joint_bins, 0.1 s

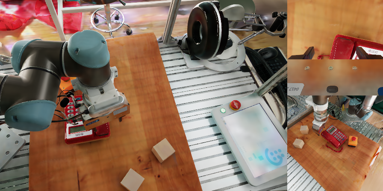R joints -14 -94 108 -106 -96 64, 466 -37 127, 1 -12 -99, -98 -21 2, 81. Camera 479 -278 817, 17 42 -89, 97 -23 8

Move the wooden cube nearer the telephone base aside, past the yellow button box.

117 136 121 128 132 98 213
